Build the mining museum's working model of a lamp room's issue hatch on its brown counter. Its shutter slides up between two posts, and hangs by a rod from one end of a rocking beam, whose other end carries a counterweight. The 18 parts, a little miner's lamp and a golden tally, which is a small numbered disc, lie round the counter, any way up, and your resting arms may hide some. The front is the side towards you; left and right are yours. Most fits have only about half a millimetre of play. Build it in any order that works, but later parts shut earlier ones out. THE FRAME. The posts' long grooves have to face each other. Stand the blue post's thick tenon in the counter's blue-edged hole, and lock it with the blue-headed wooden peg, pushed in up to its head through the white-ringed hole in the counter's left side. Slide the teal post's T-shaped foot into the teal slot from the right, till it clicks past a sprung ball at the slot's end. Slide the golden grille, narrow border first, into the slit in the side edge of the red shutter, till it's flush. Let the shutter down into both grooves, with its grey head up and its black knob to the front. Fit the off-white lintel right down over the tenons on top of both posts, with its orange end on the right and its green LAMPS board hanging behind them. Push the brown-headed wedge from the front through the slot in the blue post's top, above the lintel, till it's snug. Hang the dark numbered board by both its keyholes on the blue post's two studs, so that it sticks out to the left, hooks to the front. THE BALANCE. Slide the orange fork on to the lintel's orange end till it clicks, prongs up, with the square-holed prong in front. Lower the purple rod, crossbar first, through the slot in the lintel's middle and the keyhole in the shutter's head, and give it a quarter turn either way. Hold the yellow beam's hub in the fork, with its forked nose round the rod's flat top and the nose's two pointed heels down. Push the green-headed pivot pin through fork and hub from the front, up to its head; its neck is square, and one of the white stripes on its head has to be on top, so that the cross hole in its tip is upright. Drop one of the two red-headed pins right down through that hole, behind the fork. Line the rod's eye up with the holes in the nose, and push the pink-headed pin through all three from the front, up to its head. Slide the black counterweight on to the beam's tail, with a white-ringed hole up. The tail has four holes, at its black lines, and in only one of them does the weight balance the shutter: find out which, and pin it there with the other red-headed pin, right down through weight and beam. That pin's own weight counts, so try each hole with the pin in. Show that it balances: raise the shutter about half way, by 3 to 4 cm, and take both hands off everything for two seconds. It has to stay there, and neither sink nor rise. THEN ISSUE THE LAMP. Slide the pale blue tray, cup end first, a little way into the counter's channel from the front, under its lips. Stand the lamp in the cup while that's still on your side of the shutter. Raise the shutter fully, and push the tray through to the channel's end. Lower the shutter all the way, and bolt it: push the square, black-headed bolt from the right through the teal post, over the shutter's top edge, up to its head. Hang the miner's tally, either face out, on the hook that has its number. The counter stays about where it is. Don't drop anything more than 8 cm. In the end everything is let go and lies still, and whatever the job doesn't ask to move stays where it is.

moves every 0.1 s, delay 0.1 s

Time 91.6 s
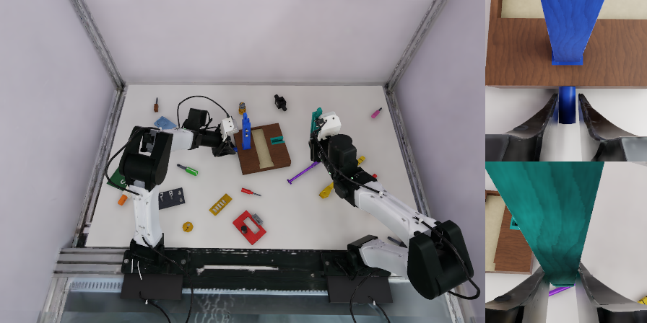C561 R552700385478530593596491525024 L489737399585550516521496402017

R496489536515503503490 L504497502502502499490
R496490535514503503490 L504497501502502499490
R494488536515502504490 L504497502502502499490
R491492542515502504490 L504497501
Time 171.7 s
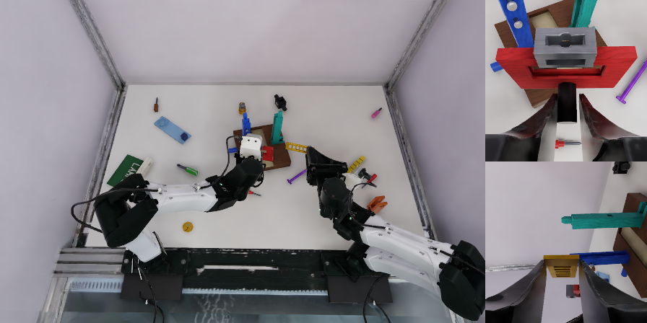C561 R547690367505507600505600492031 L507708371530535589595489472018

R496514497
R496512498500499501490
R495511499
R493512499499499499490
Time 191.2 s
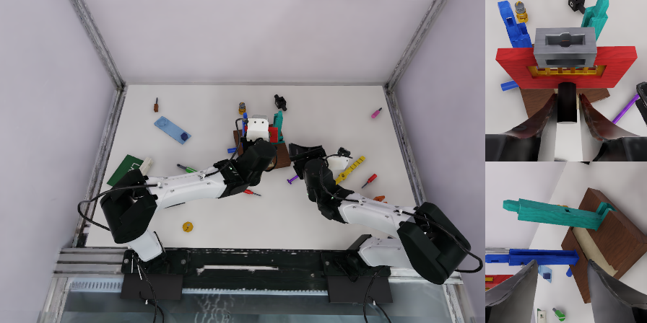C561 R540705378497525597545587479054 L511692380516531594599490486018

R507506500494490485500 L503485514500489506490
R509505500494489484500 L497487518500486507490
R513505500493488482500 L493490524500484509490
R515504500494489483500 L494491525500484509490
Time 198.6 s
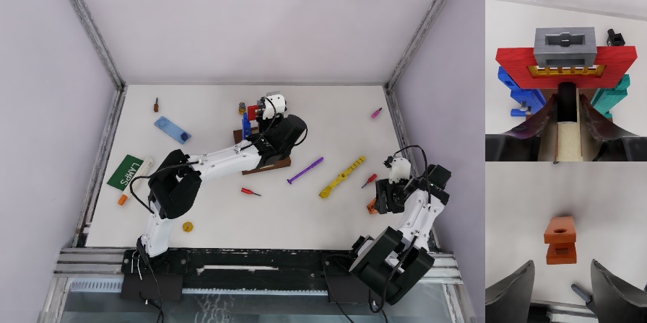C561 R606724339490586550599502516055 L513692399482526595598499519018

L501505501
L501506501
L501506501
L501506500
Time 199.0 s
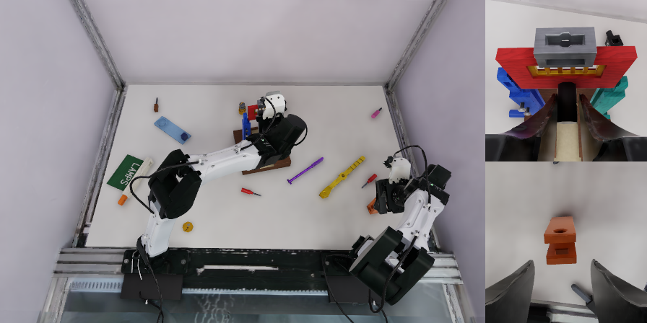C561 R606724339490586550599502516055 L513692399482525595598498519018

L501506500
L501505500
L501505500
L501505500
L501504500
L500502500
hold
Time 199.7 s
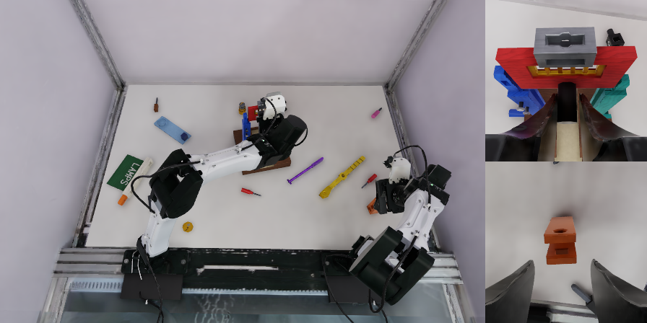C561 R606724339490586550599502516055 L513693400482526595598499519018

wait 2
L500501500
L500502501
L500503501
L500504501
L500505500
L500505500
L500504501
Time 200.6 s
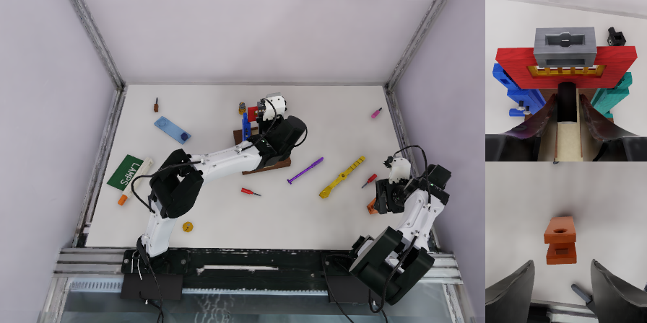C561 R606724339490586550599502516055 L513694399482526595598500519018

hold
hold
hold
hold
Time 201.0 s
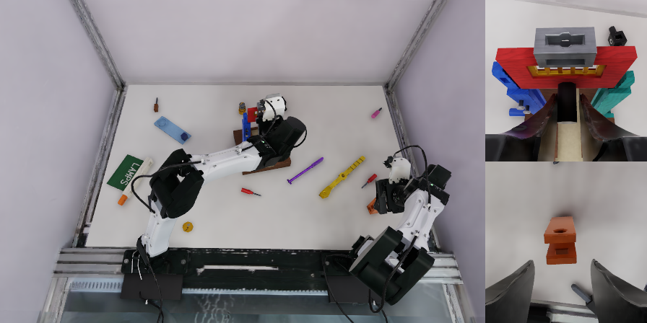C561 R606724339490586550599502516055 L513695400482526595598500519018

L501502500
L500503500
L500504500499500501490
L501505500
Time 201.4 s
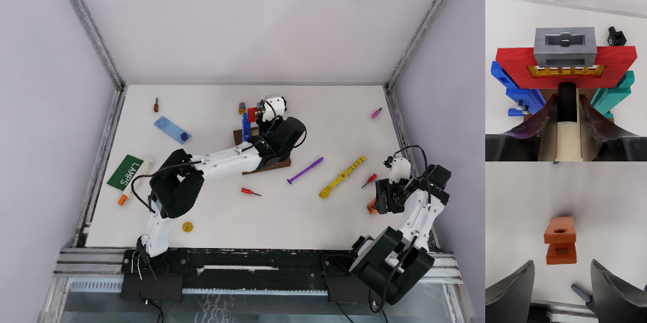C561 R606724339490586550599502516055 L513695400482526595598499519018

L503504499
L505503499
L504503498
L503503499
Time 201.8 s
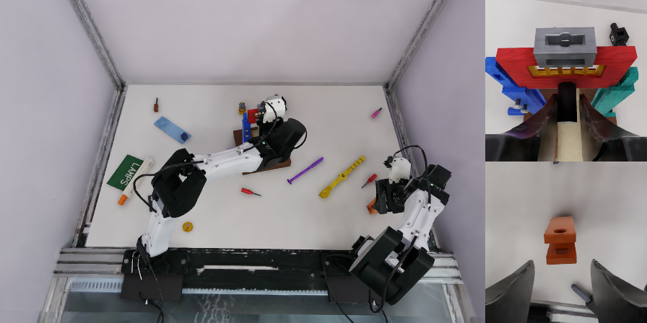C561 R606724339490586550599502516055 L513698400481527595598501519018

L502502499
L502504500
L502506499
L501508499
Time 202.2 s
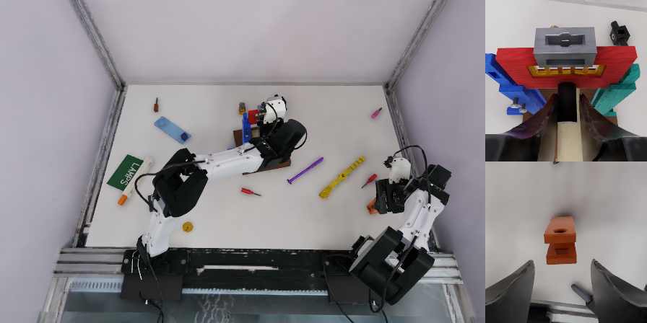C561 R606724339490586550599502516055 L513699400481527595598501519018

L501508499
L502507499
L502506500
L502507499
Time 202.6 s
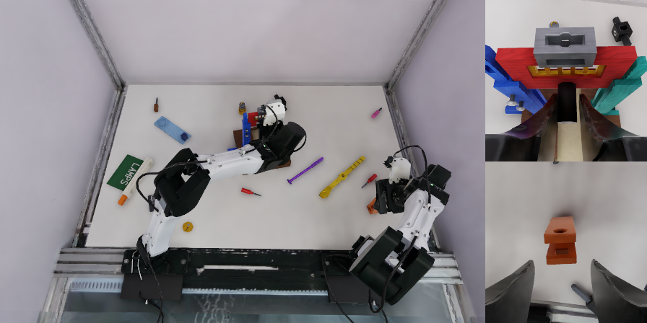C561 R606724339490586550599502516055 L513702400481527594598502519018

L501508499
L502507499
L501508499
L501509499
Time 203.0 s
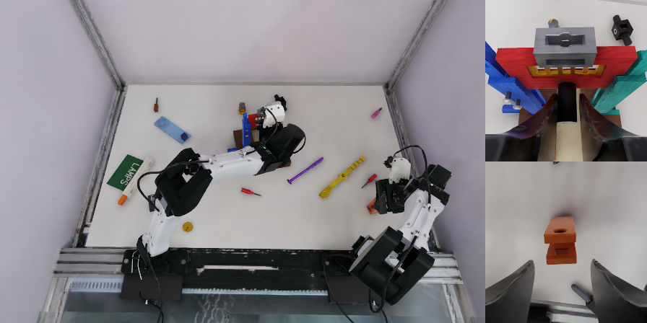C561 R606724339490586550599502516055 L513704400481526595598501519018

L501508499
L501509499
L501510499
L501509499
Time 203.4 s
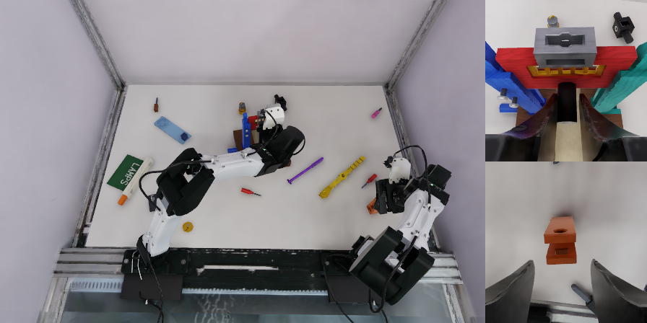C561 R606724339490586550599502516055 L513706400481526595598501519018

L501510499
L501510499
L501509499
L500509499
